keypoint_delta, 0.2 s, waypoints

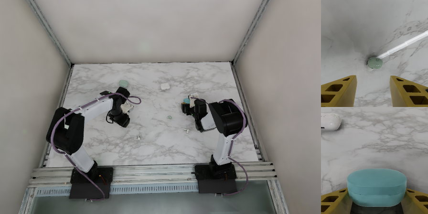R 185 925 559, -21 50 84, 97 -1 24, 58. L -207 893 407, 0 100 0, 87 -1 -50, 38. Camera 938, 1 87 50, 100 -1 0

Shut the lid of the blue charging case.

R503504499541498511462499490 L500500500504500498496500503
